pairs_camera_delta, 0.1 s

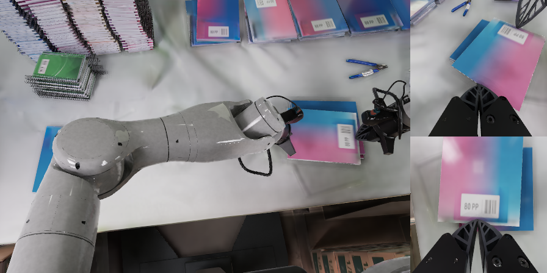R 429 2 821, -25 35 90, 5 -93 37, 0. L 223 -13 831, 47 4 88, 48 82 -29, 0. Camera 815, 0 -36 -93

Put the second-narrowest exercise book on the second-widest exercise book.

R: position x=-4 y=-3 z=+0 rotation rx=+0.3 ry=-1.3 rz=-0.2 grip=+1 | L: position x=+14 y=+4 z=-8 rotation rx=-0.4 ry=+1.7 rz=+0.0
